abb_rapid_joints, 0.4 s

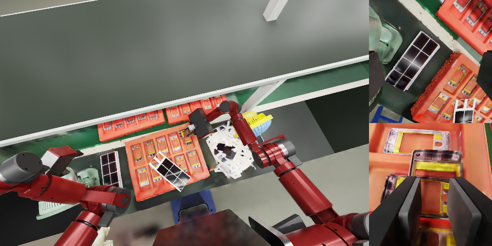R joints 156 -95 -97 -21 47 88 -92, 472 -83 91, -8 66 -75, 99 12 0, 21. L joints -138 -113 88 -113 36 142 -23, 419 430 299, 27 1 -96, 64 -75 17, 78. Camera 275 -8 904, 30 -8 -95, -25 -97 0
T_ROB_R: MoveAbsJ [156.2,-94.6,-97.4,-20.8,46.5,88.0,-92.3], vmax, fine, tool0;
T_ROB_R: g_MoveTo 20.7;
T_ROB_L: MoveAbsJ [-138.0,-113.5,88.5,-113.4,36.4,142.0,-22.7], vmax, fine, tool0;
T_ROB_L: g_MoveTo 77.8;

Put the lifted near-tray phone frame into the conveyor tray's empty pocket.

T_ROB_R: MoveAbsJ [156.2,-95.1,-95.0,-21.8,44.5,89.2,-91.6], vmax, fine, tool0;
T_ROB_R: g_MoveTo 27.8;
